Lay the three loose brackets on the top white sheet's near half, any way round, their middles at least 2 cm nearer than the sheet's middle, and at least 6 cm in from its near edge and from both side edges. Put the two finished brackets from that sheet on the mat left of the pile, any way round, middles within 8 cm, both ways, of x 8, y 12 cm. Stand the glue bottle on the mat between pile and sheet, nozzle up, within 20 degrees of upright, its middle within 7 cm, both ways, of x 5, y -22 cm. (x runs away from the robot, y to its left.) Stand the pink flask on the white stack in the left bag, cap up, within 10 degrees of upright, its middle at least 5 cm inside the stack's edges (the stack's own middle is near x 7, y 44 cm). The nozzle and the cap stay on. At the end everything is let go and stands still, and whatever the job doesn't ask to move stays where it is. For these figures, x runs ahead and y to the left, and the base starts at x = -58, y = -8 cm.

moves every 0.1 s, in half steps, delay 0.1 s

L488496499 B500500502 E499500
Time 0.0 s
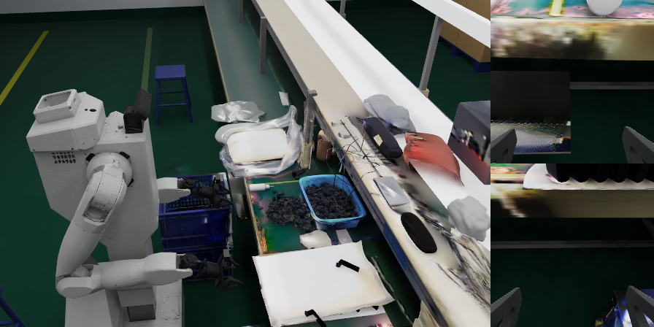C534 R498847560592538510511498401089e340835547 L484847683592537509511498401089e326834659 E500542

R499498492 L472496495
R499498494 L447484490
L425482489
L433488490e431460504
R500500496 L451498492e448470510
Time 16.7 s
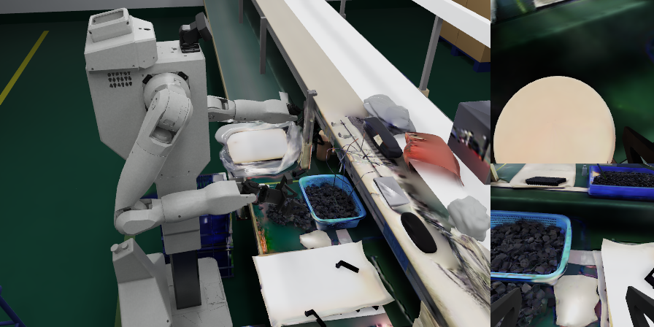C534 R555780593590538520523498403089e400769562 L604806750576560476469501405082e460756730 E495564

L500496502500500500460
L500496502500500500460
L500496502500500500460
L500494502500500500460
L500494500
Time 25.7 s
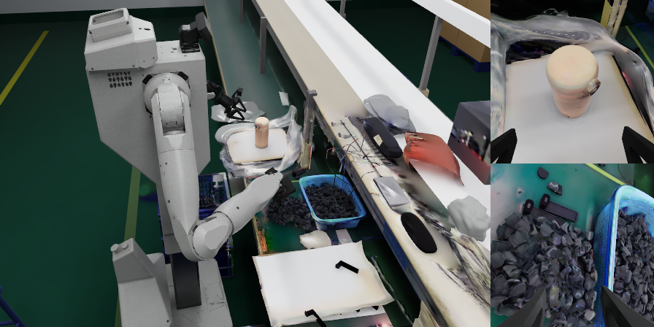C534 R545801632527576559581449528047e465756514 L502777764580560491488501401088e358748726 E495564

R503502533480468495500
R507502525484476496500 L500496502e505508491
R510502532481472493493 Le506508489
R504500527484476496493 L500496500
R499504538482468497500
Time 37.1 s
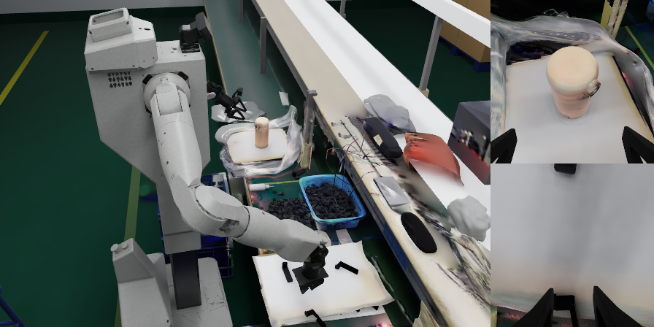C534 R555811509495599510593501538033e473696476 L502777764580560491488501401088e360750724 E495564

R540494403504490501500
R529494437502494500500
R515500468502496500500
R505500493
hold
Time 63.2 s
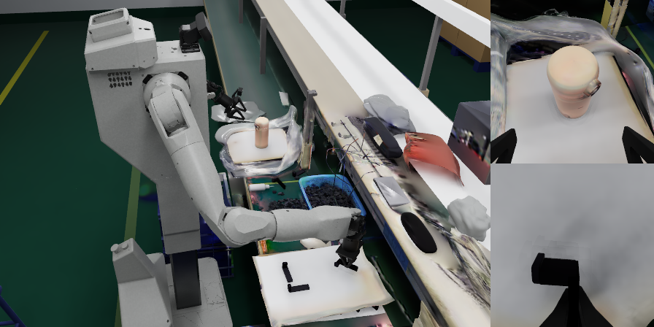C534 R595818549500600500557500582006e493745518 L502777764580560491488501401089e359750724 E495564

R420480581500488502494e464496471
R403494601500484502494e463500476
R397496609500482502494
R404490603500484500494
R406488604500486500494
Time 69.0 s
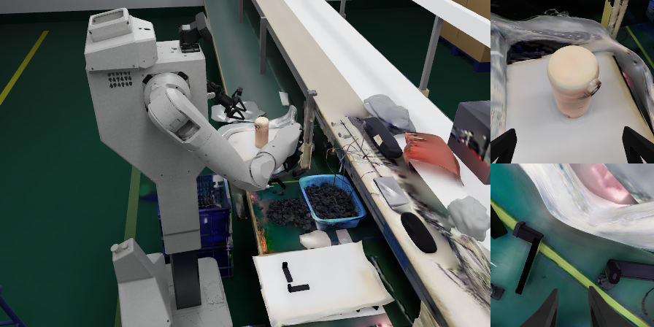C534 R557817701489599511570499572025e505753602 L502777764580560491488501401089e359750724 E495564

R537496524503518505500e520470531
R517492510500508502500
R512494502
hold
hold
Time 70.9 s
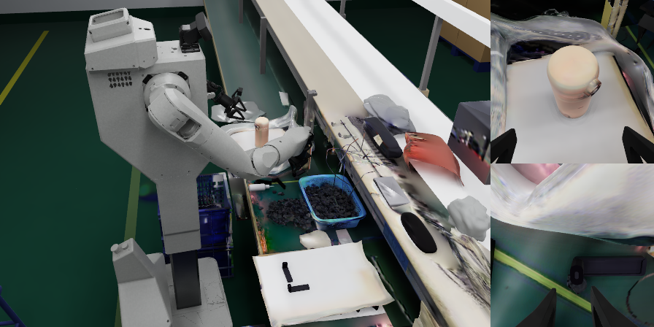C534 R562824705488598514576500565029e507749611 L502777764580560491488501401089e359750724 E495564

R490526513
R497508508500496500470e505488507
R499500504500498500470e508490501
R506492503500500498484
R504494501502500500488
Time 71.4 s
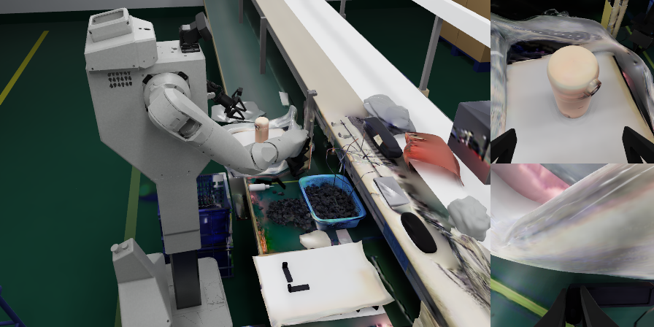C534 R560829708488598513574500567012e506747616 L502777764580560491488501401089e359750724 E495564

R500496502502500500489
R500498500500500500489
hold
R500496500
R500496500
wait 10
R498484498
R497470495
R489446480
R483428467
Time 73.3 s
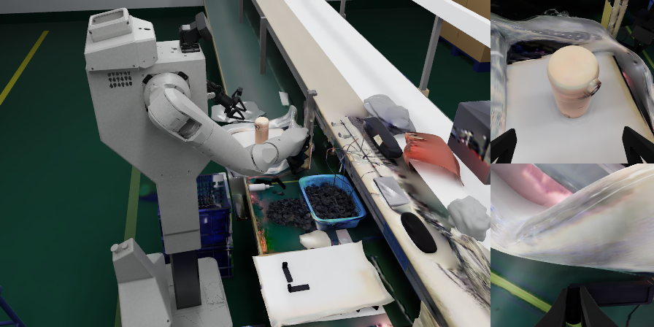C534 R559823708488598514574500567011e506749610 L502777764580560491488501401089e359750724 E495564

R462442430500506500490
R446464399500510500490
R428480372500512500490e486542334
R422486355498512500490e481534323
R426480342498514500490e476522315
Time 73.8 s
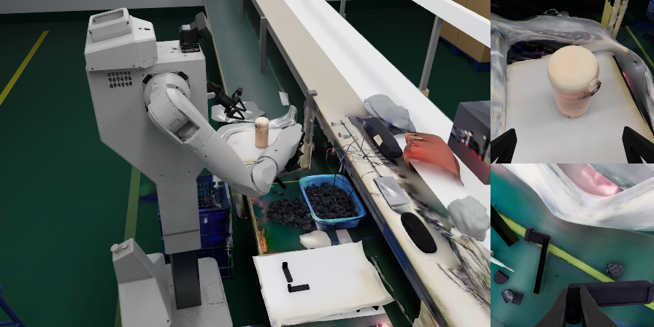C534 R550813693489598516578498563011e506755588 L501777764580560491488501401089e359750724 E495564

R430474330500514502490e471512308
R444478314500516502490e464502301
R457484296498516502490e457490296
R471488284498518500490e451480293
R480492275498518500490e443468292
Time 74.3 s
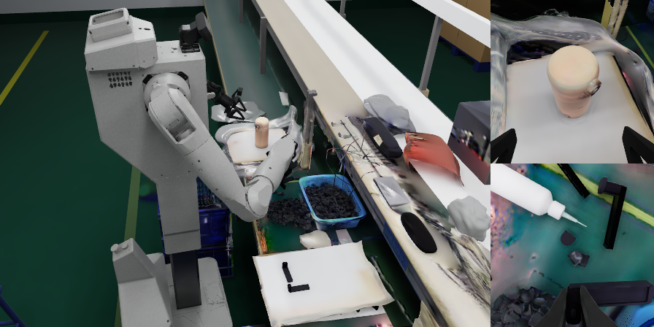C534 R541811667490598517582499557011e502758559 L501777764580560491488501401089e359750724 E495564

R487492270498518500490e437458293
R492494262498518500490e429446294
R495494257496518499490e422436297
R495496253496518499490e418424302
R496496251496518499490e413412308
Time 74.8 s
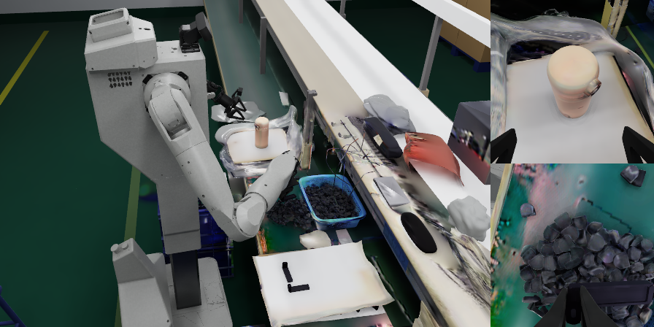C534 R541811635491598517587500548012e493753531 L502777764580560491488501401089e359750724 E495564

R496496249498518500490e412400313
R496496247498518500490e411388321
R497494245496518499490e412376328
R495494245496518501490e416364338
R497494245496518501490e421350349
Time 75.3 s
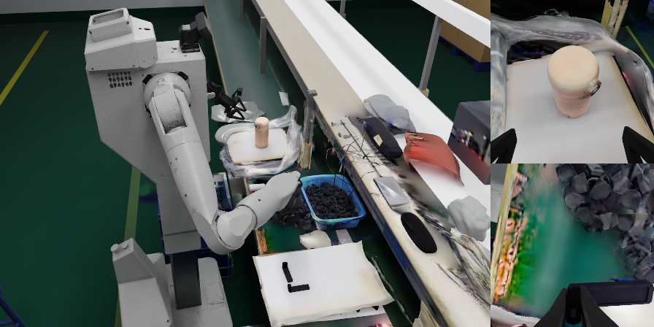C534 R542811601492598519592500540012e481741506 L502777764580560491488501401089e359750724 E495564

R496494247496518499490e429340360
R497492245496518499490e438330372
R497492245496518499490e448320383
R498492251496518501490e460314399
R499492300496514501490e474346426
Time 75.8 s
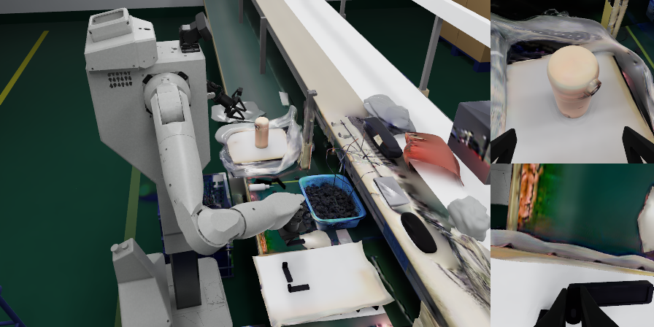C534 R542811567494598520595500531012e472721486 L502777764580560491488501401089e359750724 E495564

R501490298496514501490e485342435
R503490298496514499490e498340447
R502504306496514499490e503362462
R499518314496514501490e506390475
R498542360496510501490e497462492
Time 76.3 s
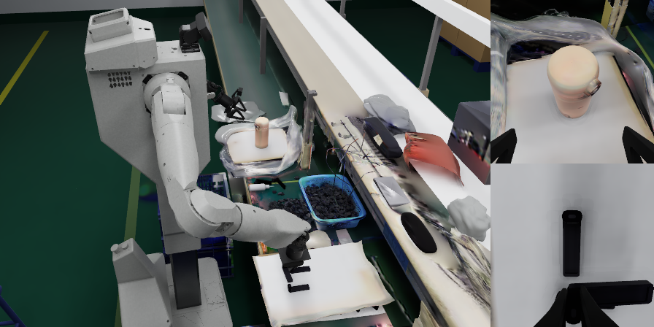C534 R543811532496598521598499522012e468698476 L502777764580560491488501401089e359750724 E495564

R500558419494504501490
R491554493
R485542520506502503490
R497516510502500500521
R504502501500500500521
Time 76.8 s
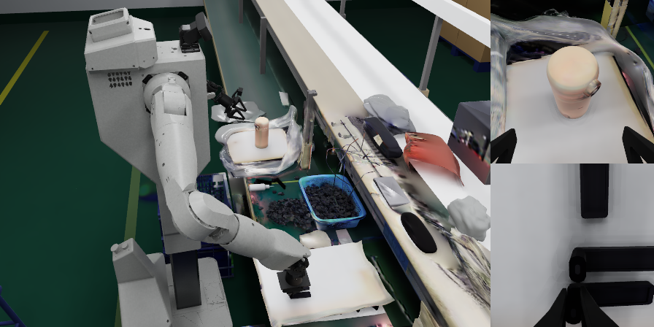C534 R542823518496598519598500518014e466699476 L502777764580560491488501401089e359750724 E495564

R504498501500500500517
R502496500
R502496500
R502496502
R502496502
R502496500
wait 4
R500484500e500482500 L500484500e500482500
R500470500e500470500 L500468500e500468500
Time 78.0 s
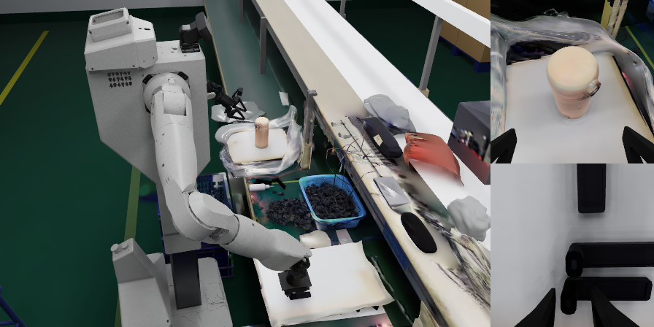C534 R542822517497598518598500518030e466699476 L502777764580560491488501401089e360750724 E495564

R504456501e500458500 L500458500e500458500
R498454500e500454500 L500456500e500456500
R498454500e500454500 L500454500e500454500
R494462499e498456502 L500456498e500452498
R490460501e500454502 L500454498e503448496
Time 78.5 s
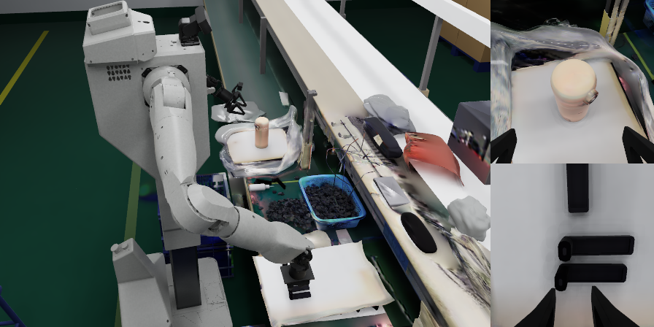C534 R544814517497598518598499518030e466692476 L502769764580560491488501401089e360743724 E495564

R502450502e500452502 L500454498e500450498
R504450503e500454500 L500454500e500452500
R498458500e500456502 L500458498e500452498
R490462499e500454502 L500452500e503448496
R500452500e500452502 L500452500e500450498
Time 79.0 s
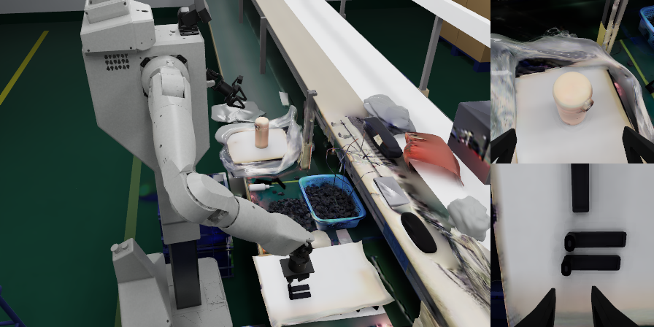C534 R543806517497598518598500518030e466684476 L502760764580560491488501401089e360735724 E495564

R505460505e500464500 L500466500e500462500
R500482500e500480502 L500482498e500476498
R492494501e500490502 L500488500e501486496
R498496502e498496500 L498496500e500492498
R497498504e500498500 Le500496500
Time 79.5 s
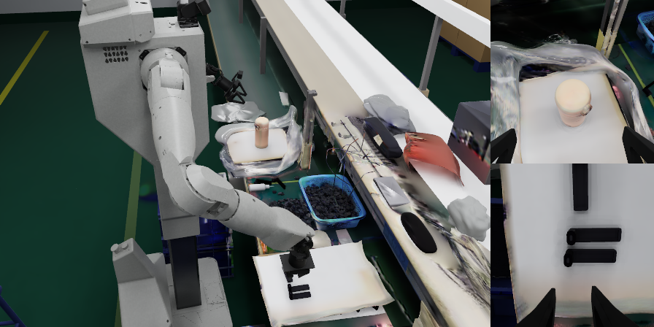C534 R543800517497598518598500518030e466678476 L502755764580560491488501401089e360729724 E495564

R496500501e500498500 Le500496500
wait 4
R499498504502502500500e500500500
R502500516506504499500e498504502
R503506535511506495500e497512504
R507510553517510494500e497518506
R512510570521516493500e497526508
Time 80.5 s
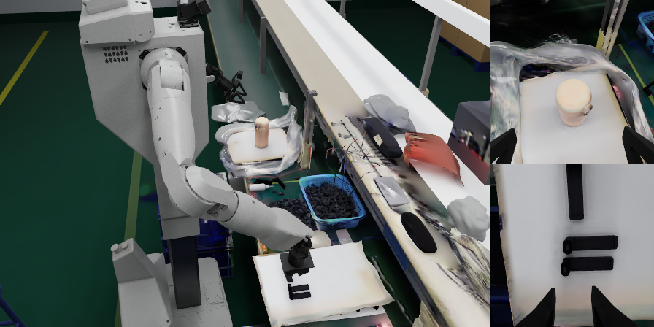C534 R543802521499597523599498515030e466680476 L502755764580560491488501401089e360729724 E495564

R518508587525520492500e496534512
R522506600530522490500e496538514
R527502611532526488500e497544518
R529500619534528491500e497548520
R530498628536532491500e501554524
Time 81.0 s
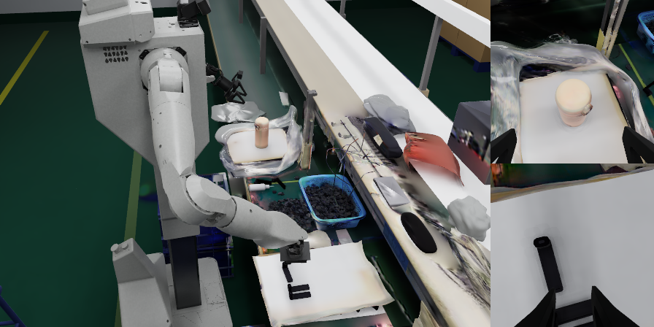C534 R547805543513589545599489493030e465689479 L502755764580560491488501401089e360729724 E495564

R536492632538536491500e502556529
R539486635537538493500e505560533
R540484633537538497500e509560538
R540482633536540501500e512562542
R538480633536542503500e514562546
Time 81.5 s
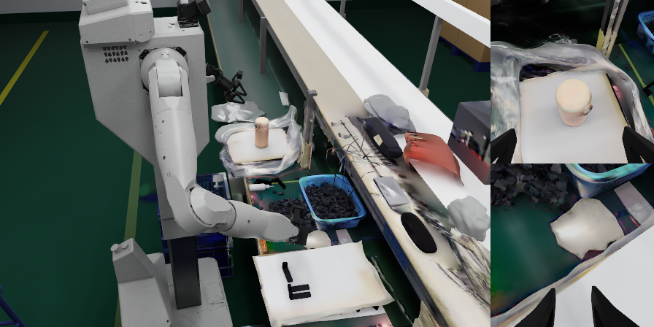C534 R556805578538568563588494453030e466705488 L502755764580560491488501401089e360729724 E495564

R534478630533542507500e517562551
R526480631531542510500e520560555
R520482628528540516500e524558558
R512484629525538520500e527556562
R504486626521536523500e529552565
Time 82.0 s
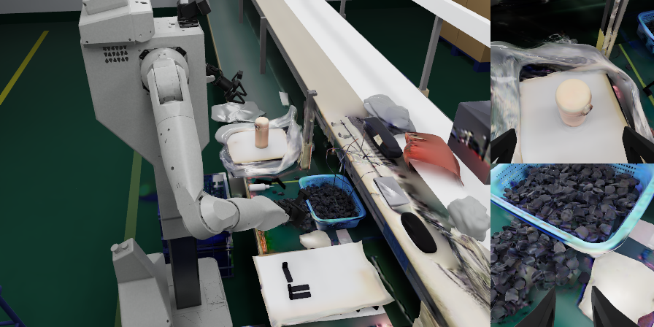C534 R560804604554559561566516426030e469719499 L502755764580560491488501401089e360729724 E495564

R492488626519530525500e533548565
R480488626516526529500e535544568
R470488623512524530500e535538570
R463488620508518531500e537534570
R453486617506514531500e537530568
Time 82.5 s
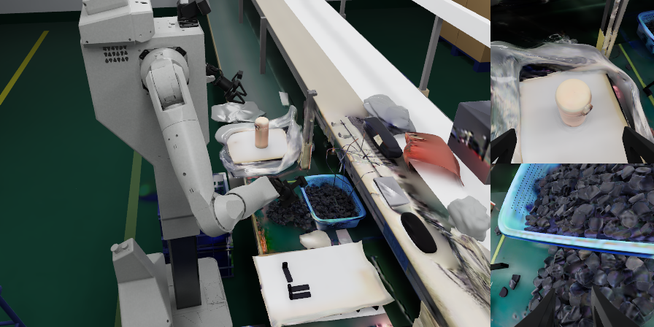C534 R554805633553566553536539415030e476731515 L502755764580560491488501401089e360729724 E495564

R446484611504510531500e535524568
R441480603500506530500e535520564
R436480596498502528500e534516561
R437476586498500526500e532512557
R439476576497498524500e529508553
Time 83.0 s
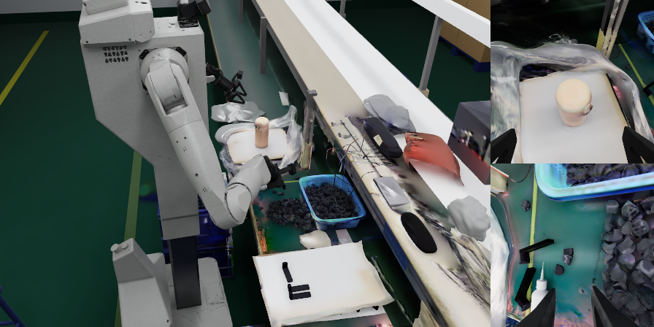C534 R538804656536580548516546412030e484737530 L502755764580560491488501401089e360729724 E495564

R442478565495496521500e525506548
R448478555495496518500e524504544
R453478544496496514500e519502535
R463482533496496512500e516500529
R475484523497496510500e513498520
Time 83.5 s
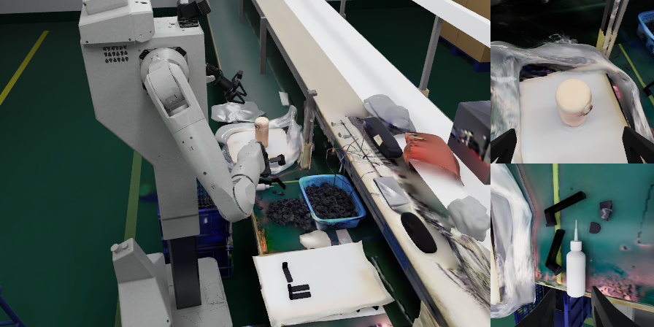C534 R523801670521587545510544411030e489739540 L502755764580560491488501401089e360729724 E495564

R488488512e508496513
R497492506e505496505
R500496500
hold
R502494500
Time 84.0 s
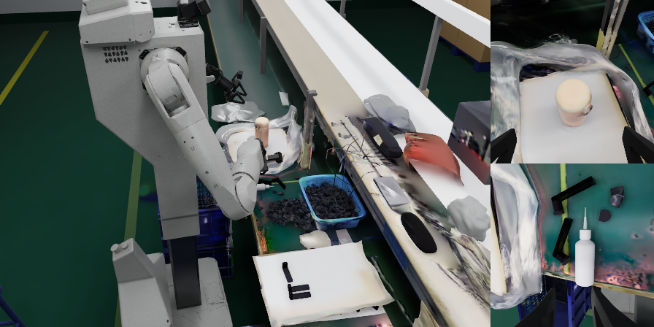C534 R520800672517588544510543410030e490739542 L502755764580560491488501401089e360729724 E495564

R502496498
R502496498
R502496500
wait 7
R500508502498498502500
R499518506
R502544514495496503507
R501566522495496507507e523498540
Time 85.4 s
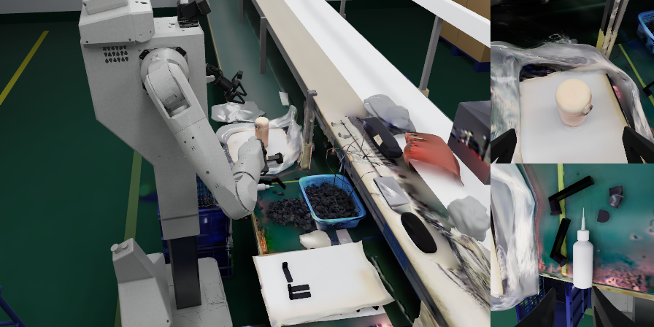C534 R521803672516589543510542410031e491740545 L502755764580560491488501401089e360729724 E495564

R502590531492494511509e528498557
R511594534491494509506
R517576535491494509505
R507558533490494511500
R504534527495496509500
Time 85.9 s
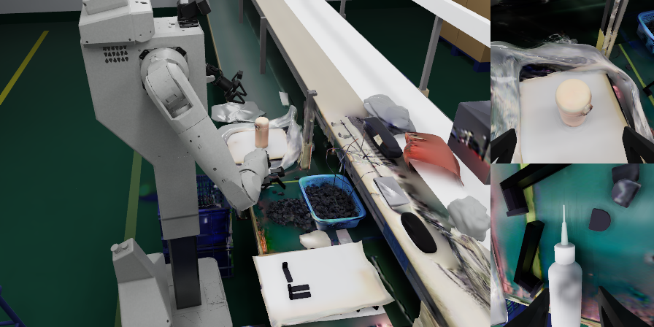C534 R522825677506594535511534407041e494741557 L502755764580560491488501401089e360729724 E495564

R501520522497498506500e521490535
R499510510497498504460e520488517
R508498503498498500460
R514492502500502498469
R506494501502500498469
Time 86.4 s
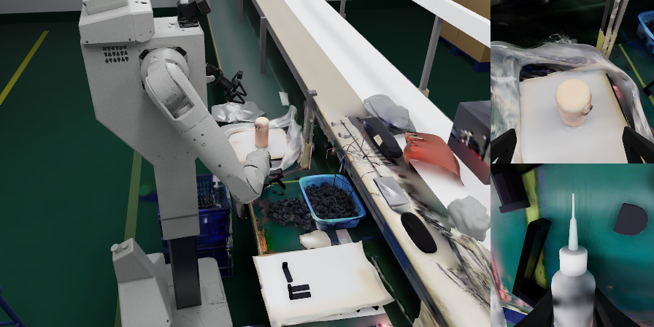C534 R520830682500594533512533406031e497741565 L502755764580560491488501401089e360729724 E495564

R502496500502500500469
hold
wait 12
R502484498506500501490
R504472499512500504490
R514440486527500506490
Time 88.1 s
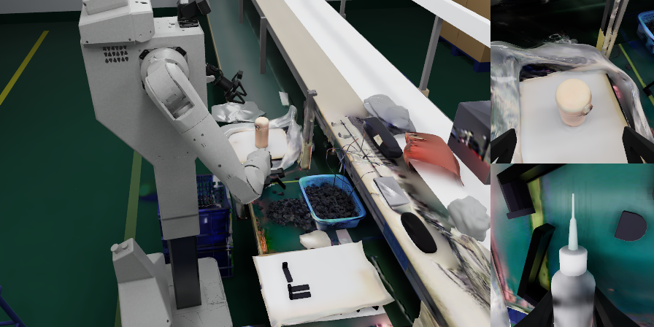C534 R521828682500593536512536407031e497740562 L502755764580560491488501401089e360729724 E495564

R520418477539500508490
R530416432540506492490
R530442403529512478490
R517466411519512479490e470472389
R502478401514514472490e455472389
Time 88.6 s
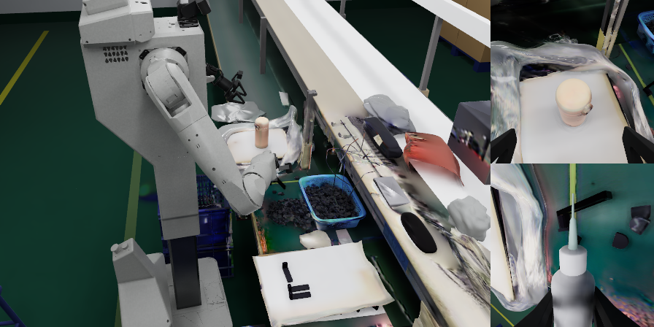C534 R529810674507578562511561421031e496735542 L502755764580560491488501401089e359729724 E495564

R503488422508512475490
R502490413506514471490
R503490440505510479490
R510480417511514467490
R519482383512522455490
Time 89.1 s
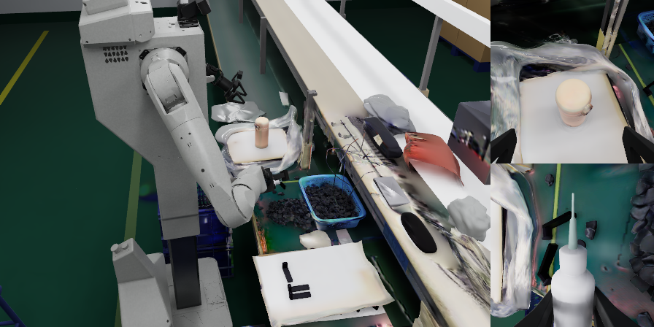C534 R530807656532567566519564426031e487730521 L502755764580560491488501401089e360729724 E495564

R521480353510528447490
R510492344505528448490
R505502367496524447490
R506508386486524445490
R504514414477524448490
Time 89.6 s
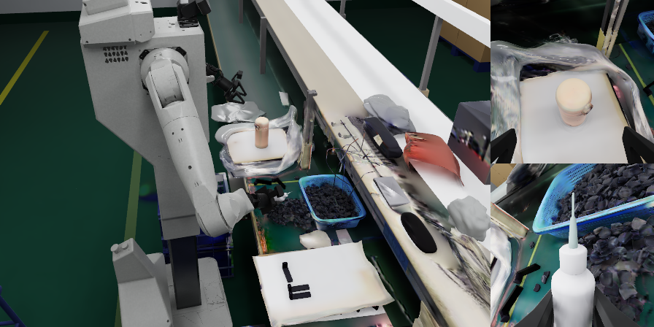C534 R538802623573537557533554423031e474723504 L502755764580560491488501401089e359729724 E495564

R506514428473522450490
R509516441471522451490
R508518443469522451490e435546533
R501532450472520456490e419556543
R488552446470522457490e411562554
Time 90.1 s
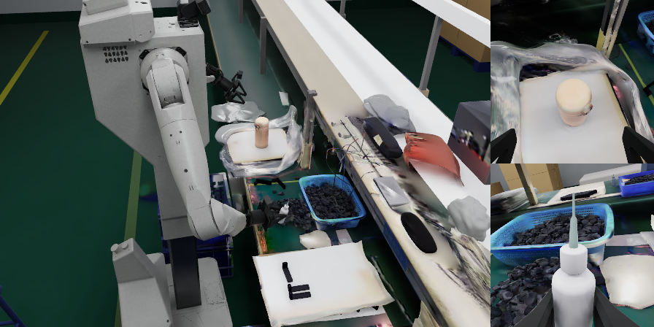C534 R544804605593507535534515407031e465729509 L502755764580560491488501401089e359729724 E495564

R469574459478518473490e419560559
R454586481489508490490e431550559
R462562499
R477532509
R497506508e477510519
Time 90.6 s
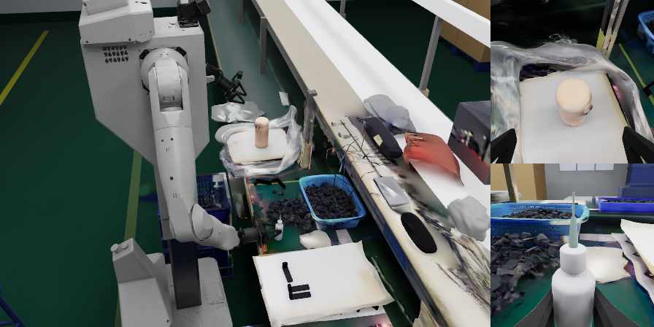C534 R537819598596500527527501404031e452739518 L502755764580560491488501401089e360729724 E495564

R505496505e480506511
R500498498500502500522
R487504506500500502522
R490502503500500500519
R496500501
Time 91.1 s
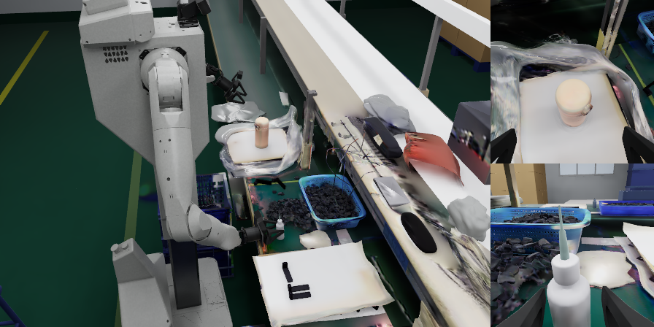C534 R539818599596497527527502404049e450741520 L502755764580560491488501401089e360729724 E495564

hold
hold
R500496502
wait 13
R486494496
R475492492
R448480481496500512500e445474462
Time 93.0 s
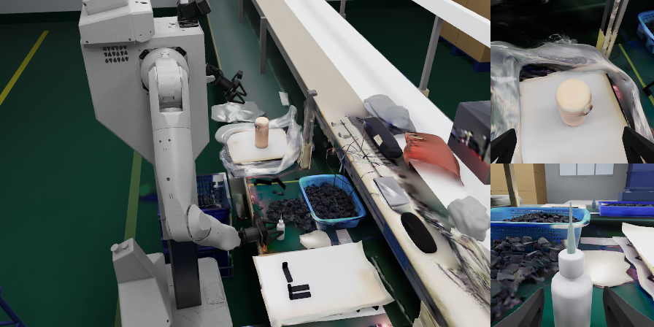C534 R538818599596497527527501404050e448740518 L502755764580560491488501401089e360729724 E495564

R427466473493498521500e428454435
R427454461489498537500e437428406
R432446456485498548500e461408391
R454452465489496537500e480422416
R475462476493496523500e490446446
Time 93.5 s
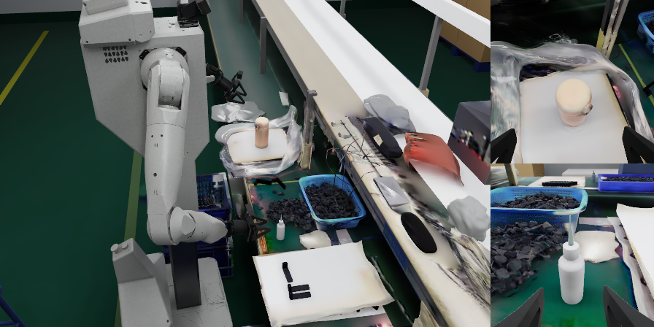C534 R524811594594521526527501404050e438731506 L502755764580560491488501401089e360729724 E495564

R496480485497500510500
R492494501
R493500505
R493500503
R496498501
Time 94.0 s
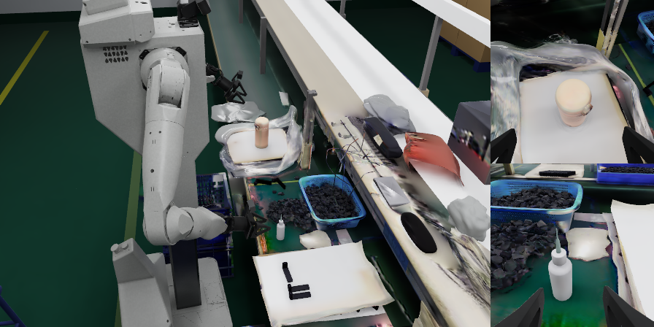C534 R525807590593527526527500404050e438725499 L502755764580560491488501401089e360729724 E495564

hold
hold
hold
hold
hold
